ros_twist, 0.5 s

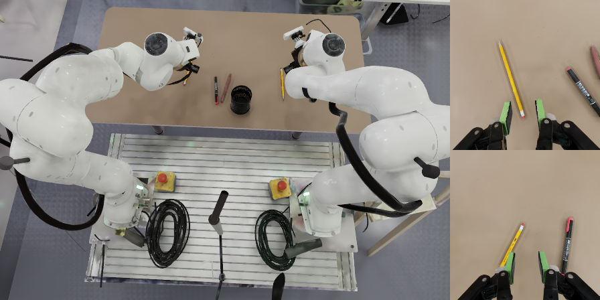R 496 -265 95, 39 13 -91, 52 -85 10, 33. L 477 159 90, 39 -14 -91, -41 -91 -4, 33. Camera -207 -19 1116, 31 1 -95, 4 -100 0

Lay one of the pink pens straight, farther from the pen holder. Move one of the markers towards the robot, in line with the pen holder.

right_twist: {linear: {x: 0.046, y: -0.078, z: -0.043}, angular: {x: 0.00, y: 0.20, z: -0.20}}
right_gripper: {position: 0.034}
left_twist: {linear: {x: -0.006, y: -0.144, z: -0.039}, angular: {x: 0.02, y: 0.19, z: 0.17}}
left_gripper: {position: 0.033}
